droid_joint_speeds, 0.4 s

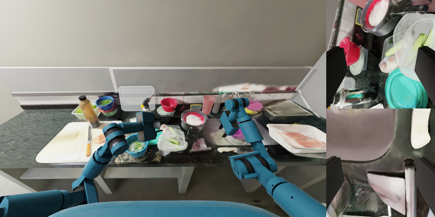R joints 152 -88 76 61 12 -111 -78, 617 -446 155, 19 -2 -98, -98 1 -19, 62. L joints -114 -103 147 -120 4 87 37, 531 13 306, 62 -59 -52, -70 -12 -71, 58. Torso joints 414. Base. Camera 57 3 763, 81 -2 -58, -1 -100 1

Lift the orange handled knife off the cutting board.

[-0.05, -0.42, -0.96, 0.81, -0.04, -0.01, 0.99, 0.15, 0.00, 0.00, 0.00, 0.00, 0.00, 0.00, 0.00, 0.19, 0.000, 0.000, 0.000, 0.000]
